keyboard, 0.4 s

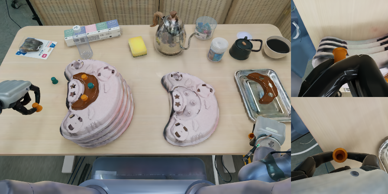R 368 657 228, -5 100 2, 47 1 88, 17, tips 3 100 108, -10 117 139, -19 80 94, -33 81 77, -49 81 65. L -359 550 299, 45 89 -3, 6 0 100, 17, tips 12 97 108, 35 114 136, 34 77 90, 45 78 69, 61 79 61. Camera 700, -1 86 52, 100 1 0

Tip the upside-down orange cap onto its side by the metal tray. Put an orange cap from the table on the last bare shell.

R> d26 f11 w9 k15 e13 l20 x17 L> d90 r40 w48 e6 j1 x17
